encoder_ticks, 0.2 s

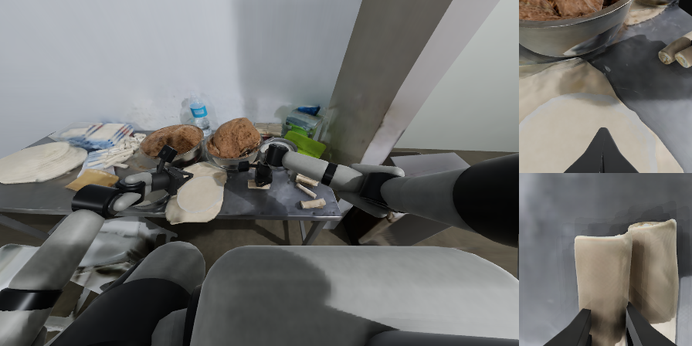R joints -38 11 -57 -89 -22 57 -65, 504 66 32, 0 25 -97, 100 -4 -1, 19. L joints 47 64 62 -137 58 35 -39, 439 314 158, 69 -50 -53, -59 -81 1, 0. Torso joints 476. Base. Camera 63 61 565, 69 0 -72, 0 -100 0
1618,2169,1398,1034,1802,2698,1305,19,2585,2776,2755,490,2706,2446,1603,0,476,0,0,2048

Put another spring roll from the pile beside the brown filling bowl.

1628,2161,1398,1049,1797,2690,1312,18,2585,2776,2755,490,2706,2446,1603,0,476,0,0,2048
